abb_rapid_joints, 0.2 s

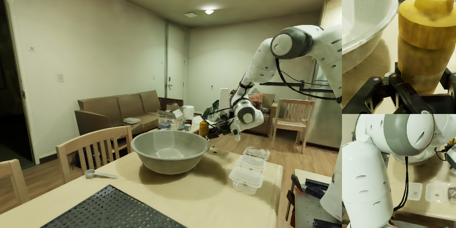R joints -9 30 -21 -126 119 122 32, 615 -199 92, 85 31 -43, 34 -94 0, 54. Camera 229 747 463, 54 -81 -23, -83 -56 2
MoveAbsJ [-9.5,30.4,-20.9,-125.9,119.3,122.1,32.0], vmax, fine, tool0;
g_MoveTo 53.8;

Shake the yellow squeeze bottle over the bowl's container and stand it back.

MoveAbsJ [-10.3,31.3,-20.4,-125.1,119.4,121.1,31.4], vmax, fine, tool0;
g_MoveTo 14.5;
